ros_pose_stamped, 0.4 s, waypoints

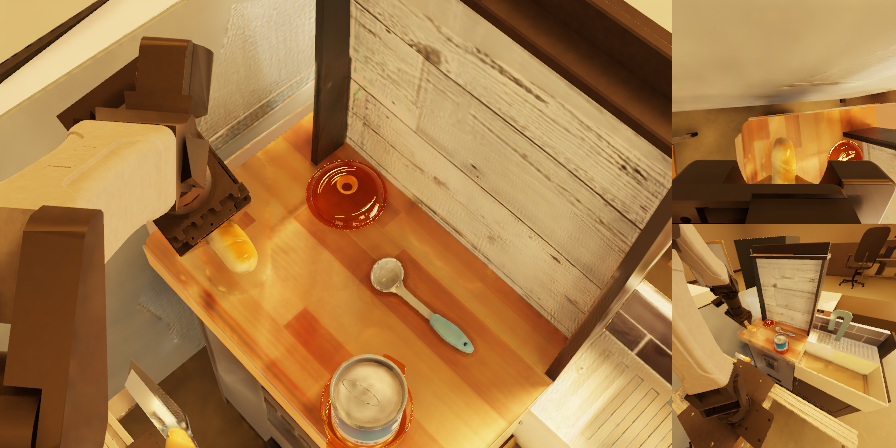R 291 243 75, 23 34 -91, 97 -11 20, 28. Camera 107 -119 806, 33 35 -88, 73 -69 0
pose: {position: {x: 0.2905, y: 0.2426, z: 0.0752}, orientation: {x: -0.716, y: -0.665, z: -0.206, w: 0.049}}
gripper: {position: 0.0278}

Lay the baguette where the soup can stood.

pose: {position: {x: 0.2785, y: 0.2557, z: 0.0515}, orientation: {x: -0.741, y: -0.641, z: -0.193, w: 0.056}}
gripper: {position: 0.0148}
